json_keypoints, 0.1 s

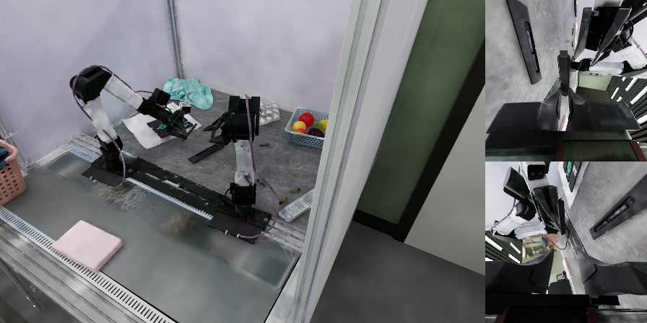R 225 -44 142, 0 95 -32, 10 -32 -94, 50. L 206 69 116, 5 -95 -31, -13 -32 94, 16. Camera -712 -644 902, 70 33 -64, 43 -90 0
{"right": {"points": [224.7, -157.3, 180.6, 221.8, -32.5, 174.7, 228.6, -55.1, 108.8]}, "left": {"points": [199.7, 183.0, 153.9, 203.6, 63.4, 133.5, 208.4, 74.9, 99.4]}}

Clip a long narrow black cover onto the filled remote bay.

{"right": {"points": [229.5, -141.9, 182.4, 215.7, -18.6, 197.5, 226.9, -28.9, 129.2]}, "left": {"points": [189.4, 174.6, 166.5, 193.9, 54.4, 161.3, 197.7, 57.0, 141.8]}}
